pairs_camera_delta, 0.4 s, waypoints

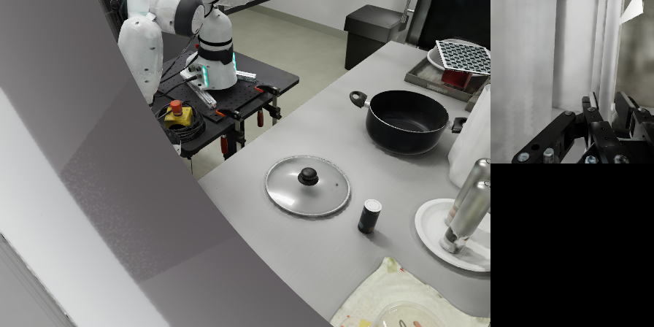R -327 182 1243, -34 76 56, 60 -28 75, 23. Camera 783, 0 -75 -67

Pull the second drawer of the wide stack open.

position x=+1 y=+20 z=+9 rotation rx=-0.1 ry=-0.5 rz=+0.6 grip=-1
